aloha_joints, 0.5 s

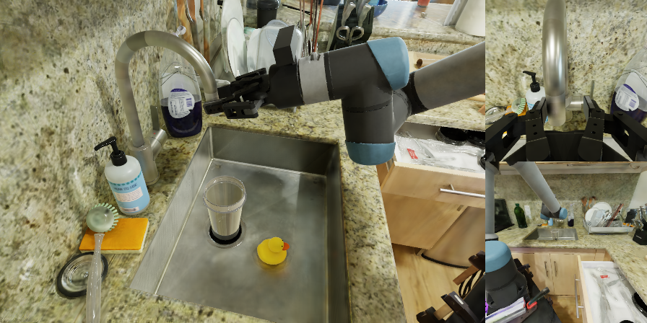R joints -155 -70 115 -202 -62 -11, 497 505 398, 54 77 -34, 81 -58 0, 45. Camera 57 656 673, 67 -31 -68, -41 -91 2
[-2.707, -1.227, 2.003, -3.519, -1.086, -0.188, 0.53]

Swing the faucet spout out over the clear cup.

[-2.721, -1.248, 2.014, -3.507, -1.072, -0.195, 0.54]
